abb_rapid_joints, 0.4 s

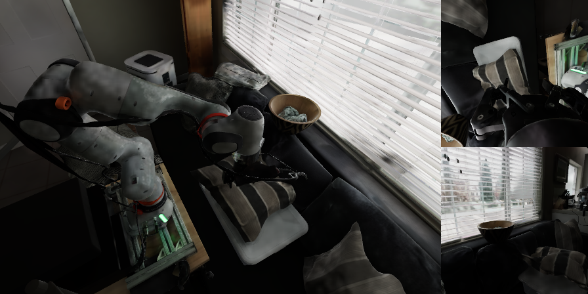R joints -14 -30 -16 -152 -10 123 -98, 323 -189 568, 0 -1 -100, -97 25 0, 88. Camera 38 -546 1257, 33 60 -73, 88 -48 0
MoveAbsJ [-13.9,-30.4,-15.6,-152.4,-9.8,123.4,-98.1], vmax, fine, tool0;
g_MoveTo 87.8;

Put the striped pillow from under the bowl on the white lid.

Stop;
